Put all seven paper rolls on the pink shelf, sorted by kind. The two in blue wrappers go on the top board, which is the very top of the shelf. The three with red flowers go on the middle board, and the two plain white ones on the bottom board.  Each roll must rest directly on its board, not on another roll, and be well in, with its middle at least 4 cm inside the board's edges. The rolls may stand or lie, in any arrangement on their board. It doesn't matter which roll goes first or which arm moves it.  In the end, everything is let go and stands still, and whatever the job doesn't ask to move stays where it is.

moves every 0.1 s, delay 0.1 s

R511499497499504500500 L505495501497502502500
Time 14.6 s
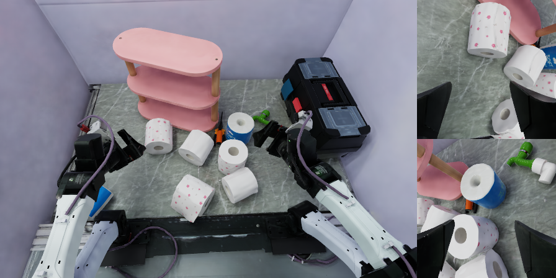C558 R549672362485543589589546493088 L437677349511559580586454522087

R523499493498508500500 L510490502495503503500
R539492491500513500500 L522484506492509506494
R551484490503518501500 L531475511492514508494
R554477490506520501500 L542473513491518511490
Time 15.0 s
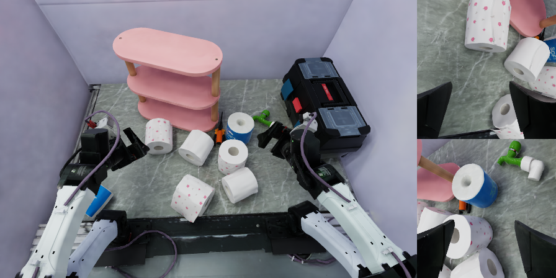C558 R556673361492545589588545485088 L441677349515566574589459519084

R551476489507520501500 L549478512490520513494
R543477489507518501500 L554482508490522516491
R537481490505516500500 L554485506491522518495
R528484492505512500500 L554484505494523519492
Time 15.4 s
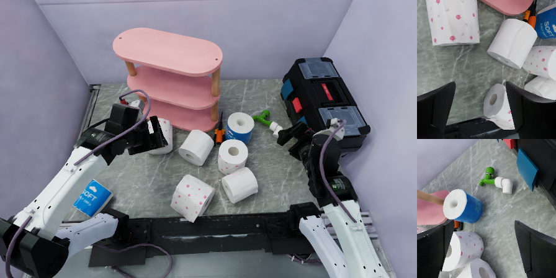C558 R572666358511538592582548470088 L460673353523577559596471502073

R523485494505510500500 L555485504496523520495
R515488496504507500500 L556489503498524520500
R509490498503504500500 L558491501499525520500
R504492499 L560495500499526517500
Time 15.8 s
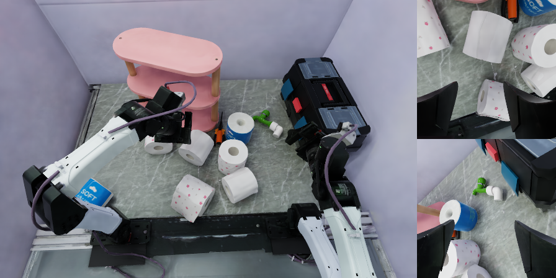C558 R579664357519536591579550464088 L481671354523585548596487477067

R504492499 L563498499498528515500
R504492500 L558505501497527512500
R504492500 L553511504497525511500
R504492500 L542515505496522509500
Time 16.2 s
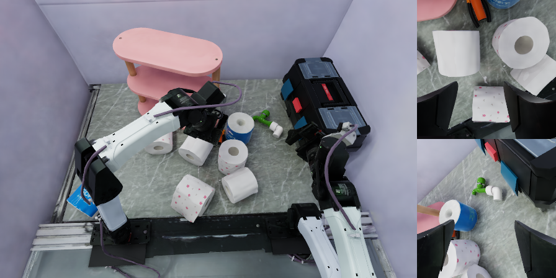C558 R579664356519536591579550464088 L503673355523589540588498453067

R503493500 L537516506496520507500
R501495500 L529513506496517505500
R500498500 L524511505497514504500
L517509504498510503500
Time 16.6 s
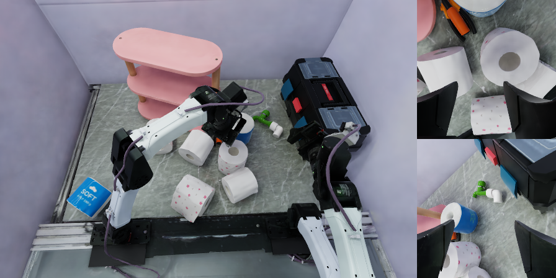C558 R580662356520534592578550464088 L515681359522592532579502439067

L512508503499507502500
L507503500499505501500
L504497498499503500500
L504493497500503499500
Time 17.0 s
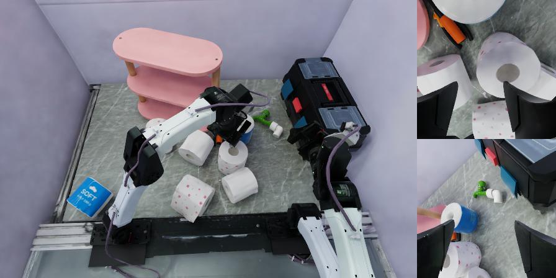C558 R580662356520534592578550464088 L518686361520593530576504435067

L503492497
L502493497
L502493497
L502493497
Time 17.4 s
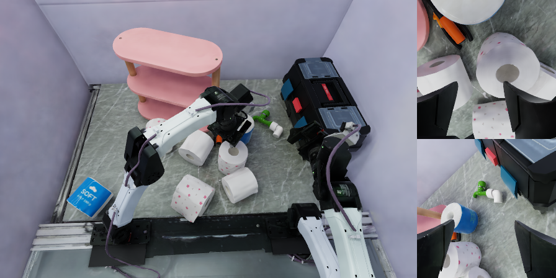C558 R580662356520534592578550464088 L518685361521593529576504435067

L502494498
L501497498
hold
hold
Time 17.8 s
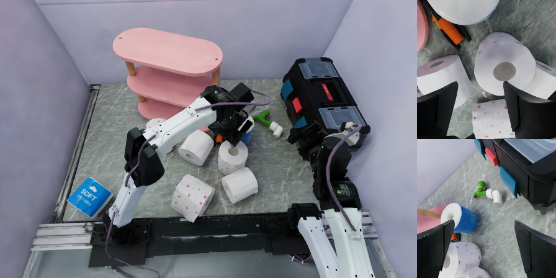C558 R580662356521534592578550464088 L519684360522593529574503433067

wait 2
L504508502501499498500
L508517504502499496500
L508525504502499496500
L507524503502499496500
L507516504503499495500
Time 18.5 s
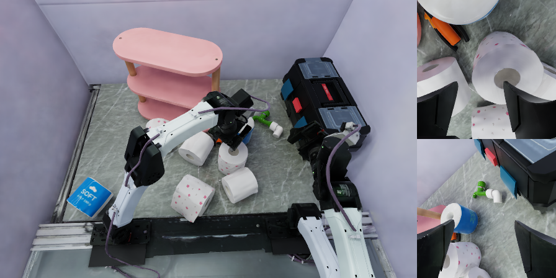C558 R580662356521534592578550463088 L518692360520594527574504433067

L507512504504499494500
L503508502503499495500
L500505500502499497500
L501499500502499497500
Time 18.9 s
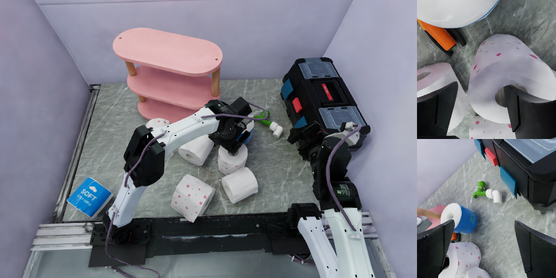C558 R580662356521534592578550463088 L519699360520594527574503433067

L500498499501499497500
L499497498
L498496498
L498495498
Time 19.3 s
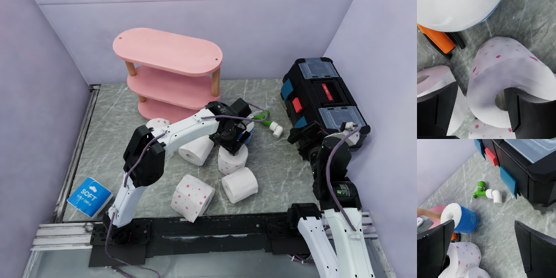C558 R580662356521534592578550463088 L519700360521594528574503433067

L498493498
L498493498501499498460
L498492498501499499460
L498493499501499499460
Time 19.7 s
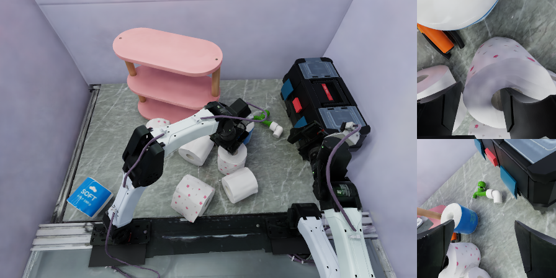C558 R580662356521534592578550464088 L519700360522594527574502433045

L497495501501498499466
L496481499500500499470
L494467496499502500471
L491458496500503498471
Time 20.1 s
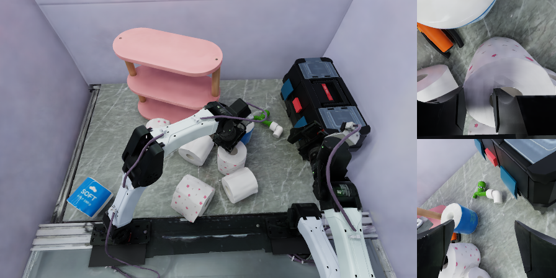C558 R580662356521534592578550464088 L519700359522594527574502432030

L491451497502504494490
L489453496503504492490
L488453497503504492490
L487457498503503492490
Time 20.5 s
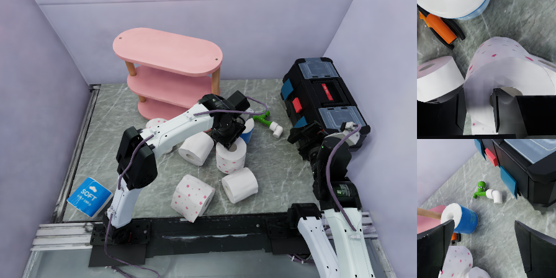C558 R580662356521534592578550464088 L518688357526593527571500430030

L486463498502504493490
L485462496502505492490
L482458493502507491490
L475445490505508488490
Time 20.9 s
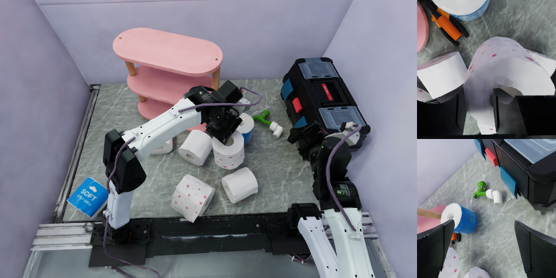C558 R580662356521534592578550464088 L514676356534590529569498428030

L469433487508509485490
L461423484511510482490
L456418482514510481490
L453421480516510480490
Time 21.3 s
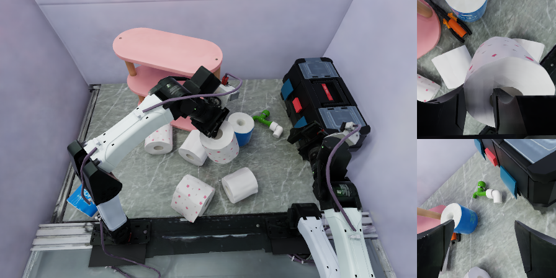C558 R580662356521534592578550464088 L504656353548581534564495423030

L452427478518510481490
L451435476521509482490
L451439475523509483490
L451444472527508484490
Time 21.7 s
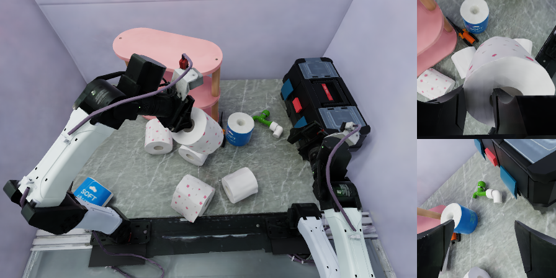C558 R580662356521534592578550464088 L487632345563563545559499419030

L452444472531508485490
L456451470536507487490
L460453471540506488490
L470460474544505492490
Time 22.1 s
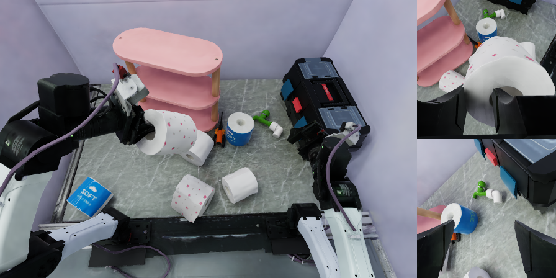C558 R580662356521534592578550464088 L467617333570539560559515421030

L477463478548504495490
L486468491550503501490
L487472505551499506490
L485477523548497513490
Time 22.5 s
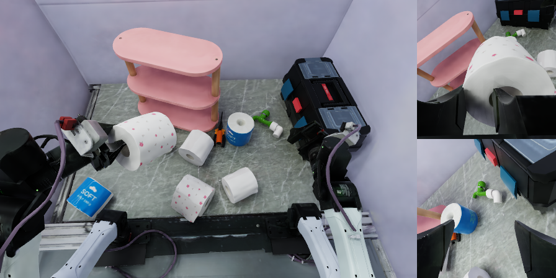C558 R580662356521534592578550464088 L456612325568509573564542436030

L480481534545494518490
L472493545537494521490
L467506551531495522490
L461517553526496523490
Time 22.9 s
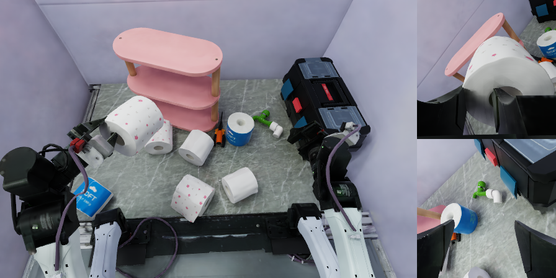C558 R580662356521534592578550464088 L447614336559492581562568461030

L456523553523496524490
L456522555523496525490
L455521558523495525490
L464519559523497525490
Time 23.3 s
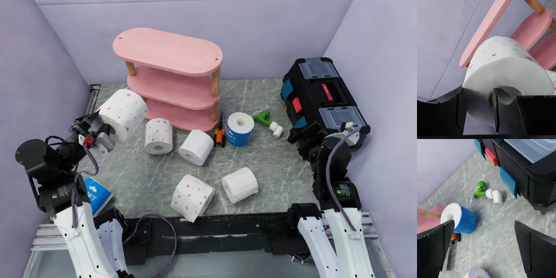C558 R580662356521534592578550464088 L433627353555491583551582475030

L470515559523497524490
L482508555522499523490
L491503550522500521490
L498500543519500517490
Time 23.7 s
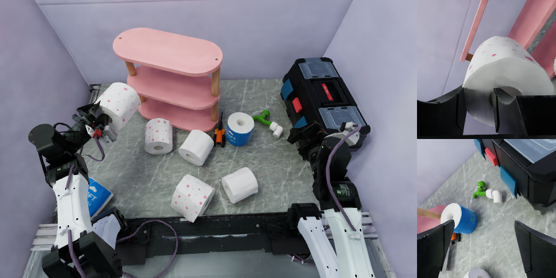C558 R580662356521534592578550464088 L424638371558492581536592483030

L501498536518500514490
L503502528512501509490
L502507522506501505490
L500502514505500503490
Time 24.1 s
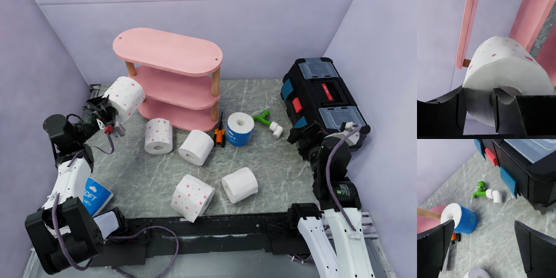C558 R580662356521534592578550464088 L426643381562492578527596488030

L498497509505499502490
L496493506505498502490
L496494505505498502490
L496495505504498502490
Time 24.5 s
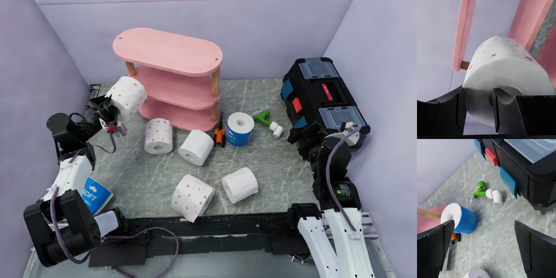C558 R580662356521534592578550464088 L427644383563492577526596489030

L496495505504498502490
L496496505503498501490
L497496504
L498496502
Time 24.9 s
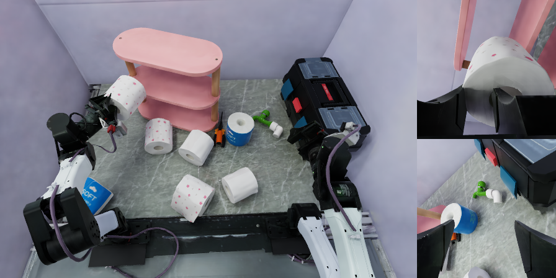C558 R580662356521534592578550464088 L426644384562491578525596491030

L499496501
L500497500
L500498500
hold
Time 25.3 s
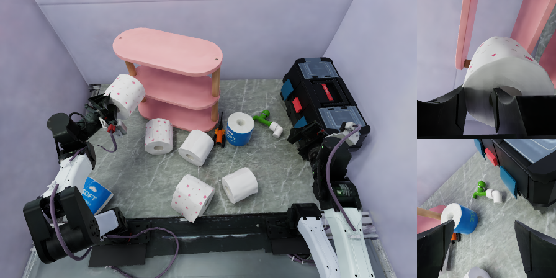C558 R580662356521534592578550464088 L425643384562490578524597493030

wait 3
L500488510504496501490
L500478520509493502490
L505479530509493502490
L507486535508494501490
L508495538504495501490
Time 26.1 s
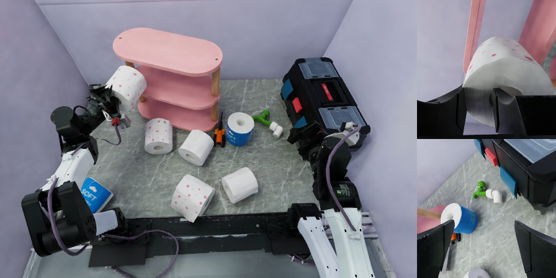C558 R580662356521534592578550464088 L428639390560487579523597499030

L509498540503496500490
L509499542502497500490
L510500542501497500490
L511502541501498500490
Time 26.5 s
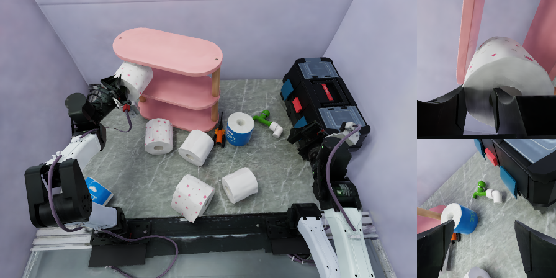C558 R580662356521534592578550464088 L432640404560486579524597499030

L512502538500499500490
L512502534501500500490
L511501530501501500490
L507503523502502500490
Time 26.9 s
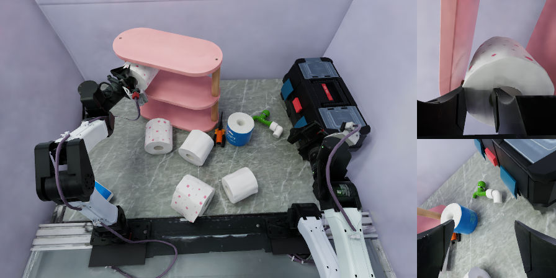C558 R580662356521534592578550464088 L436641416560487579524597497030

L504503518502503500490
L497510512500501500490
L493515508498500500490
L494511503
